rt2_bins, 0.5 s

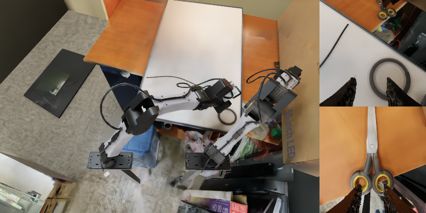R 318 -565 48, 17 -16 -97, -66 -75 1, 29. L 256 -317 133, 31 -66 -68, -90 -43 0, 39. Camera -162 -16 899, 45 1 -89, 1 -100 -1

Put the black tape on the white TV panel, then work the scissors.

0 127 127 124 128 128 128 179 106 175 139 128 129 128 146
